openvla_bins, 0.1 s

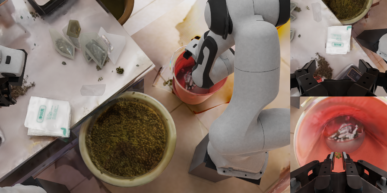R 247 -111 1475, 0 32 95, 66 -71 24, 17. L -382 -28 944, 2 33 94, -4 94 -33, 85. Camera 1648, 0 -32 -95

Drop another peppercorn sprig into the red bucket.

128 128 128 128 128 128 50 128 128 128 128 128 128 255
